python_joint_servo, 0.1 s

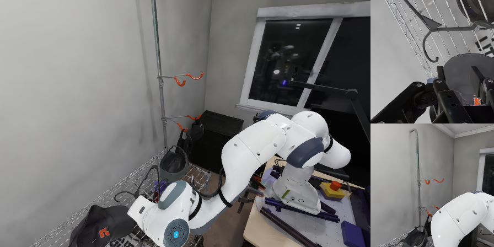R joints 68 49 -13 -79 -54 133 41, 537 601 103, 76 -14 -64, -51 49 -71, 36. Camera 153 785 752, 50 -70 -51, -81 -58 0
arm.servo_j([1.181, 0.853, -0.228, -1.386, -0.943, 2.315, 0.715])
arm.gripper.move(0.036)

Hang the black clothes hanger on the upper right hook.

arm.servo_j([1.108, 0.857, -0.173, -1.304, -0.729, 2.248, 0.841])
arm.gripper.move(0.035)
